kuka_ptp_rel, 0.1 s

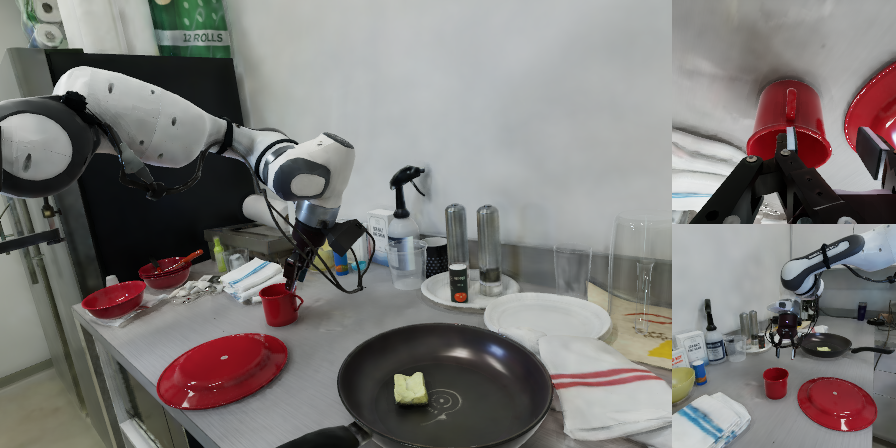R joints 0 46 -3 -69 27 103 -124, 712 79 115, -14 43 -89, -92 -39 -5, 47. Camera 206 -624 441, 66 71 -23, 70 -70 -12

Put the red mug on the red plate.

PTP_REL {A1 -0.62, A2 1.12, A3 0.31, A4 1.49, A5 0.62, A6 -0.78, A7 0.61}
GRIP(46.7)
